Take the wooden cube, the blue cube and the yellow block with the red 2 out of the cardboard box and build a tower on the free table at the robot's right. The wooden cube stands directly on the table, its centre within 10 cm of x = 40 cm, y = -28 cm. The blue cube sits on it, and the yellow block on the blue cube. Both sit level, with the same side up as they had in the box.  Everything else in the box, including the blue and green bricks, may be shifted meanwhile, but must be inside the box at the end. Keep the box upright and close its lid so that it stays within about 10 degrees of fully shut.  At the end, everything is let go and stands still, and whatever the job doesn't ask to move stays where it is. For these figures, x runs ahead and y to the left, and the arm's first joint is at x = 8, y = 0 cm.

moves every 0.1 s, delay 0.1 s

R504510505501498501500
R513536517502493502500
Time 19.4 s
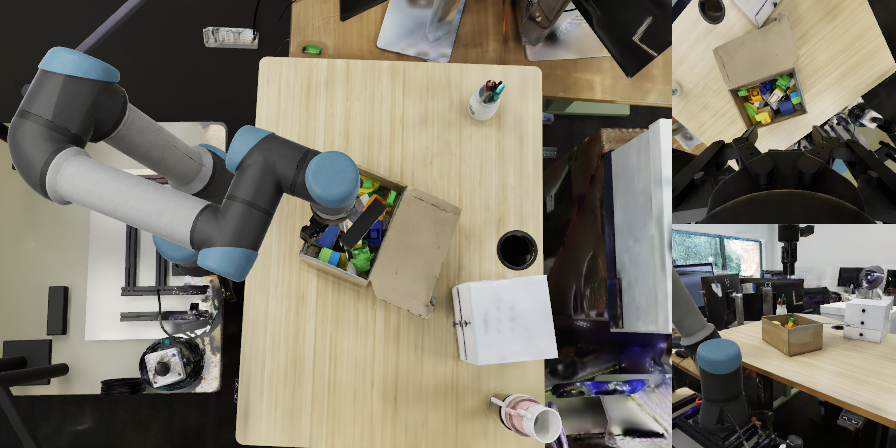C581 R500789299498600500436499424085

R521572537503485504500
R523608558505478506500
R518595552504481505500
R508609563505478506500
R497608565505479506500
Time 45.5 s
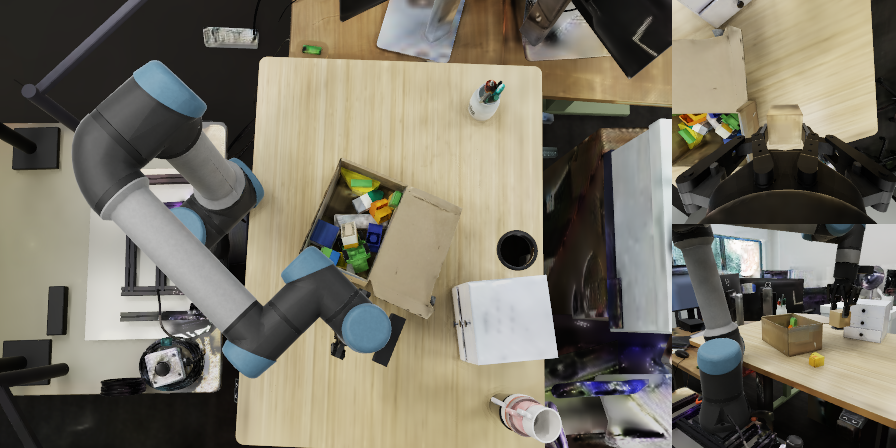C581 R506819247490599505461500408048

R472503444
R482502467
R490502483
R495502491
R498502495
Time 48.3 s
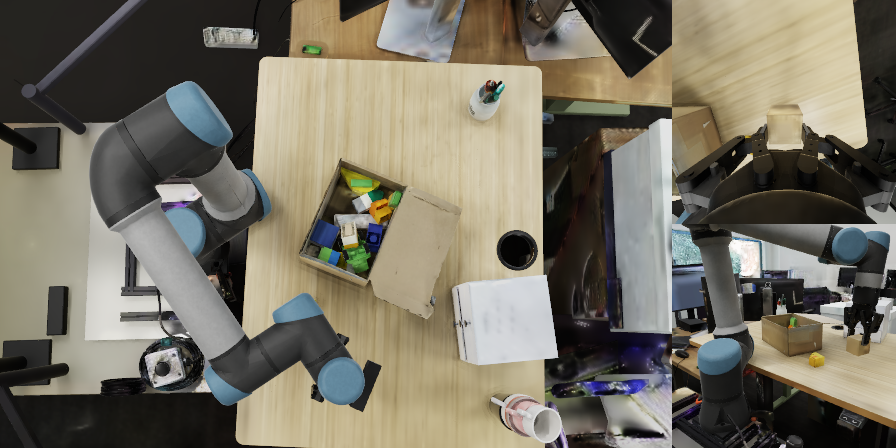C581 R497836230489599505461500408048

R499524501
R499525501
R499526501
R499526501
R499522501
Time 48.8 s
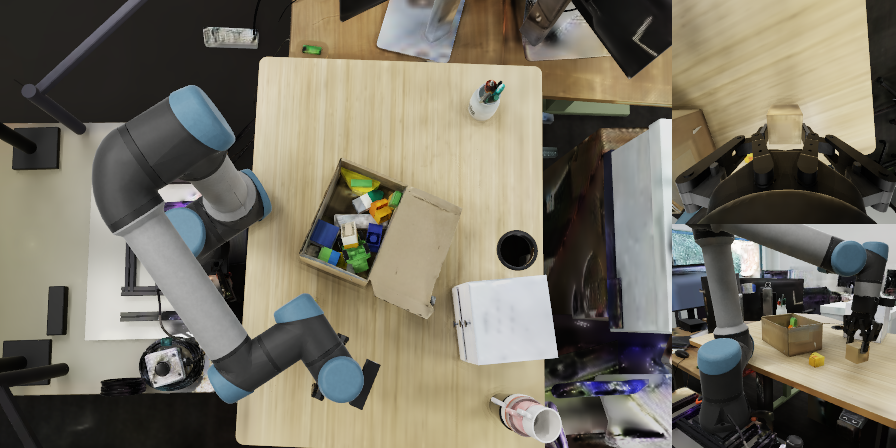C581 R497844230489599505461500408048

R499519501
R499515501
R499512501
R499510501
R499507500500500501514
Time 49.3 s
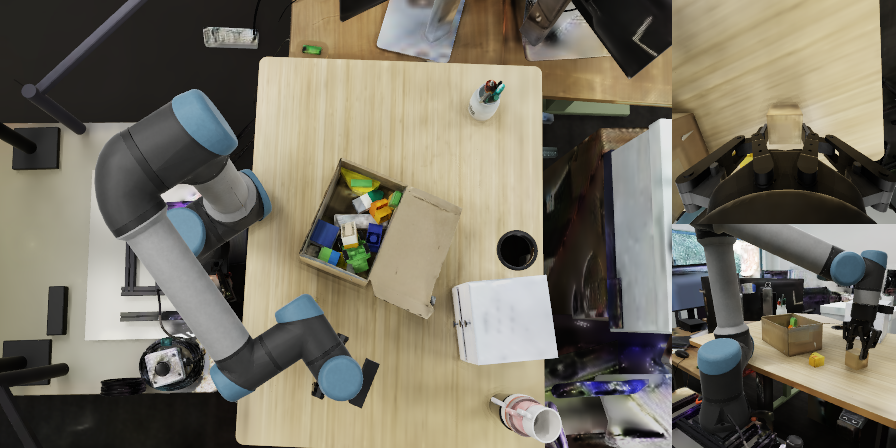C581 R497848230489599505461500408048

R499505500500500501511
R499504500500500501511
R500503501500500501511
R500502501500500500511
R500501502
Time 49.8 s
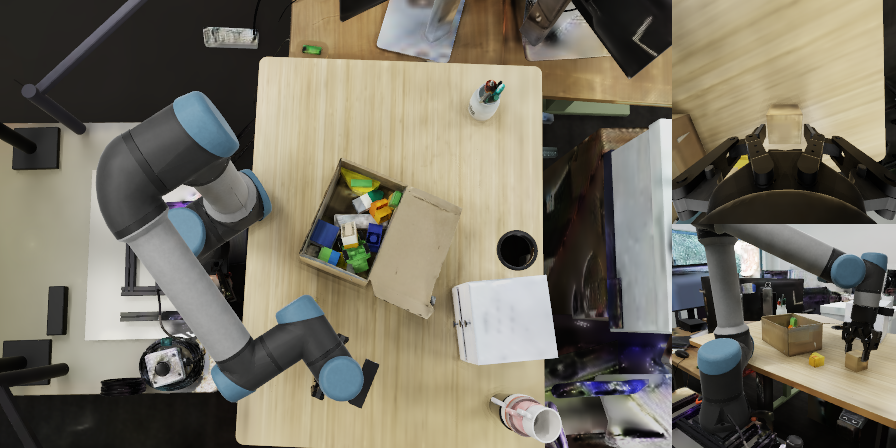C581 R497849230489599505461500408059

hold
hold
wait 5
R500493499
R500488499
R500482499
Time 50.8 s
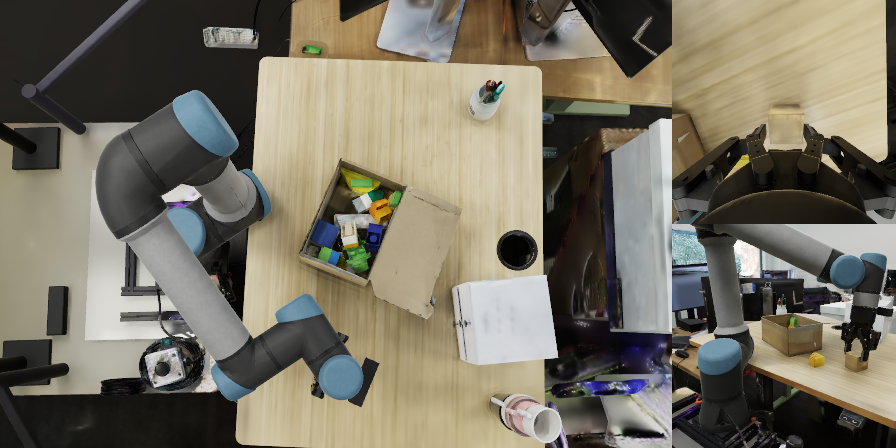C581 R497849230489599505461500408059

R500478499
R500476499
R500475499
R500475499
R500477499
